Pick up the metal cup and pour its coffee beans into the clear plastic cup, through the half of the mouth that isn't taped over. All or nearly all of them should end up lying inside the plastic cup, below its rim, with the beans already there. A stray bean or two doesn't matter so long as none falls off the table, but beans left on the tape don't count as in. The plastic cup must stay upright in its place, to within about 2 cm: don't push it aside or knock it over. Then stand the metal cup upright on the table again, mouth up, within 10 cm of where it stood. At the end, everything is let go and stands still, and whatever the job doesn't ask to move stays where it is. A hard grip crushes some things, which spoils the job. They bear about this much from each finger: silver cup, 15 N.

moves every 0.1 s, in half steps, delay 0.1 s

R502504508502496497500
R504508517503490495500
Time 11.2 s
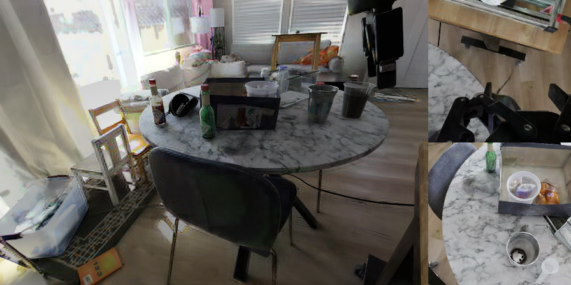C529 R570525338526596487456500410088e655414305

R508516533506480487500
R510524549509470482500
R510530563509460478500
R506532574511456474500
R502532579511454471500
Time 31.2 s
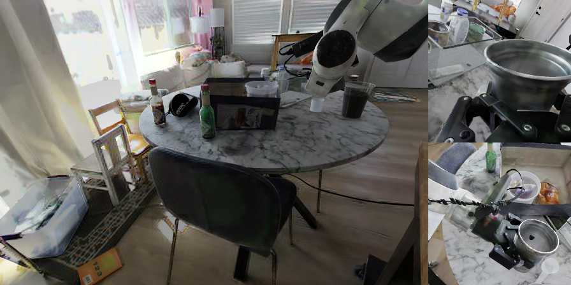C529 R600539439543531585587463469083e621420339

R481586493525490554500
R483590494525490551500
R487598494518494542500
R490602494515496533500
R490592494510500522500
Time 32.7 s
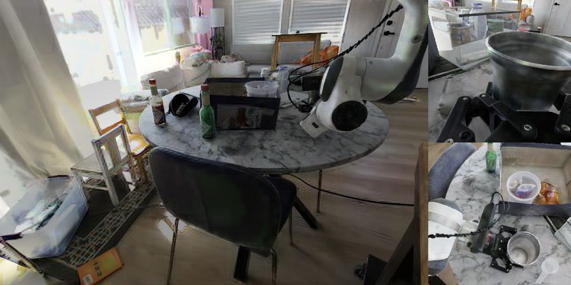C529 R595568439526526593597496474086e603436356

R497516479495502511500
R491508457495504511500
R489500439495504511500
R488486417496504510500
R491470409498506511500
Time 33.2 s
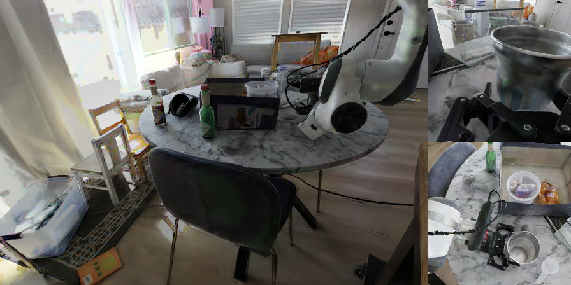C529 R592569435525528593597496475088e602436355

R497460414499506509500
R506462433499506509500
R510452438500506507500
R514440440500506507500
R512442446499506506500
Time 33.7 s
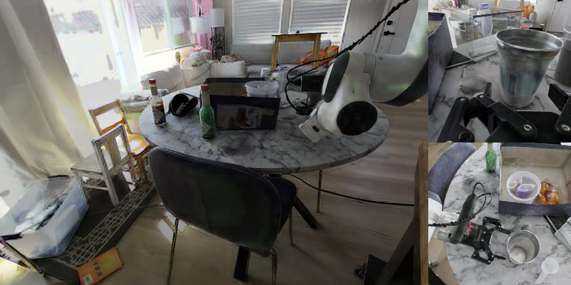C529 R588565425524528593597498476088e603432348

R512446454498506503500
R517462466498506503500
R519476474498506503500
R521488478498506503500
R520496479496506502500
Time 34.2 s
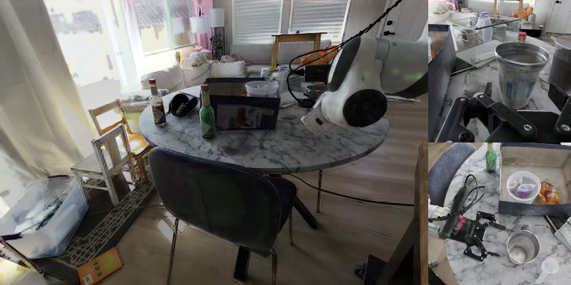C529 R587558421524527593597499475088e607426343

R519498481496506502500
R517496480495506504500
R512496484498504503500
R507496488
R503500492
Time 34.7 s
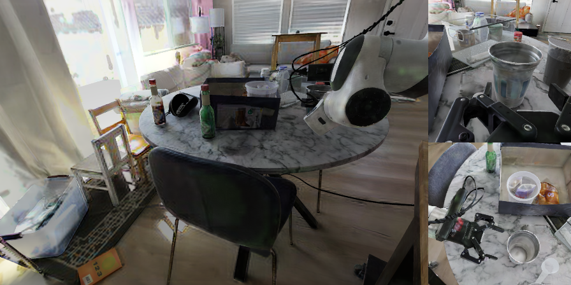C529 R589557419526528592596499473088e608426342

R500502496
R498504499
R499504502
R499504502
R499504502
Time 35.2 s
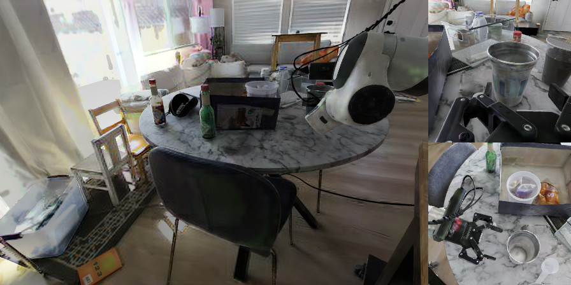C529 R590557418526529592596500473088e609425341

R501504503
R501504503
R501504503
R501504503
R501504503
R501504503
R501504503
R501504503
R499504502
R499504502
R499504502
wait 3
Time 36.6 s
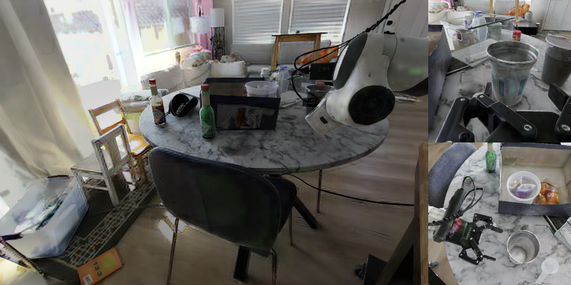C529 R590557418526529592596500473088e609425341

R496500502
R496500502
hold
hold
hold
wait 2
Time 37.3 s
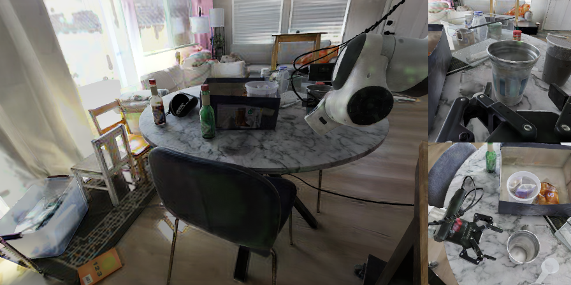C529 R590558418526529592596500473088e608425341

done
